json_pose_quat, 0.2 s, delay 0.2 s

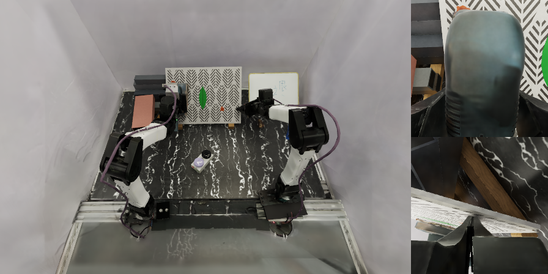R 479 -206 84, 71 31 -64, -61 -19 -77, 0. L 494 138 170, 97 -12 -22, -12 -99 -1, 69. Camera -150 46 852, 52 -4 -86, -11 -99 -2
{"right": {"position": [0.479, -0.206, 0.084], "rotation": [0.367, -0.739, 0.521, -0.218], "gripper": 0.000}, "left": {"position": [0.494, 0.138, 0.170], "rotation": [0.034, 0.781, -0.051, 0.622], "gripper": 0.069}}

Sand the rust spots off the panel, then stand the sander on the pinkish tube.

{"right": {"position": [0.492, -0.208, 0.082], "rotation": [0.363, -0.733, 0.524, -0.237]}, "left": {"position": [0.518, 0.138, 0.186], "rotation": [0.049, 0.747, -0.034, 0.662], "gripper": 0.028}}
